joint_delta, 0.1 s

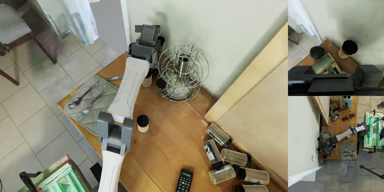R joints 35 141 139 -48 -5 -10, 487 342 44, 49 44 -76, 71 -70 5, 45. Camera 171 -14 732, 26 32 -91, 77 -64 -1

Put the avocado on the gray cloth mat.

R499503509494528527499
